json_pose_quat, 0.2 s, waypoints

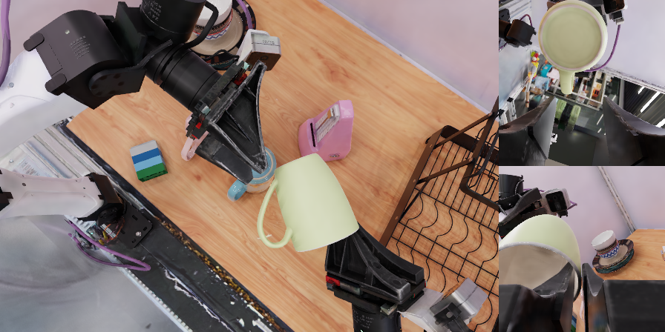R 242 -63 337, 62 69 38, 76 -38 -53, 6. L 210 64 390, 8 -96 -25, 22 -23 95, 47. Camera 132 2 763, 19 17 -97, 65 -76 0
{"right": {"position": [0.242, -0.063, 0.337], "rotation": [0.554, -0.551, -0.061, -0.621], "gripper": 0.006}, "left": {"position": [0.210, 0.064, 0.390], "rotation": [0.610, 0.784, 0.112, -0.038], "gripper": 0.047}}

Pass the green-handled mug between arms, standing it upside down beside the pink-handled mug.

{"right": {"rotation": [0.552, -0.549, -0.062, -0.624], "gripper": 0.000}, "left": {"position": [0.186, 0.042, 0.374], "rotation": [0.640, 0.765, 0.065, 0.027]}}
